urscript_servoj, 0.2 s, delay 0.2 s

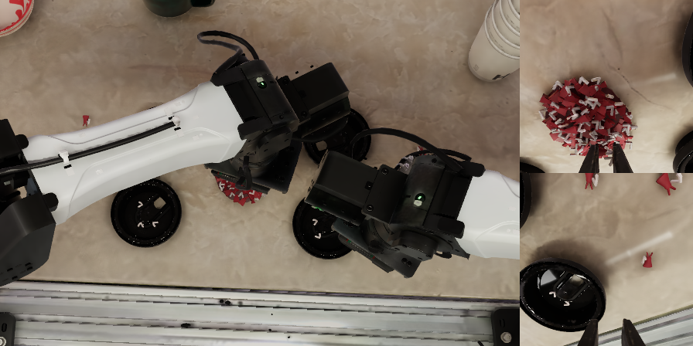R joints 65 92 59 -53 0 99, 118 -138 57, 2 6 -100, -56 -83 -6, 20. L joints -62 133 112 -69 0 -44, 208 2 36, -1 1 -100, -32 -95 -1, 13. Camera 1 6 860, 24 -2 -97, -1 -100 1
servoj([1.1421, 1.6141, 1.0323, -0.9193, -0.0002, 1.7362]) # right
rq_move(200) # right
servoj([-1.0884, 2.3265, 1.9550, -1.2100, 0.0004, -0.7646]) # left
rq_move(220) # left

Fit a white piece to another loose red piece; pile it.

servoj([-1.0884, 2.3265, 1.9569, -1.2100, 0.0004, -0.7646]) # left
rq_move(179) # left
